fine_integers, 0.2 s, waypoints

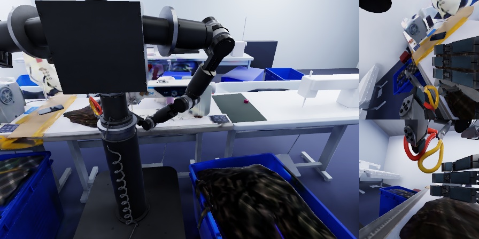R 226 175 126, -73 68 -3, -61 -63 48, 35, tips -107 -56 137, -126 -132 128, -81 -125 126, -52 -136 120. L 273 199 230, -57 73 -38, 81 41 -43, 48, tips -110 62 134, -112 117 134, -88 136 134, -65 156 127. Camera -812 -185 621, 87 -10 -49, -11 -99 0
22552,17450,12560,-17287,12509,20571,3492,-10709,-5613,13747,-12619,-13162,12780,-8084,-12481,12621,-5242,-13612,12043,27344,19886,23044,-12619,-15175,-2781,4843,-11017,6153,13395,-11222,11733,13360,-8754,13595,13367,-6530,15648,12679

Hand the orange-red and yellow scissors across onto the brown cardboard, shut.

22539,17449,12547,-17287,12513,20571,3253,-10772,-5633,13730,-12664,-13230,12863,-8096,-12496,12624,-5215,-13573,12026,26934,19833,23577,-12687,-14923,-2930,4760,-10995,6211,13359,-11235,11749,13359,-8722,13553,13361,-6547,15673,12686
